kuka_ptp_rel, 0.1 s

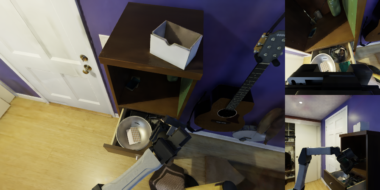R joints -39 103 106 -61 -41 -15, 370 -172 247, 72 26 -64, -3 -91 -41, 30. Camera 106 -167 981, 54 12 -83, 22 -98 0

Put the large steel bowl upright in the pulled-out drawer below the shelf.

END
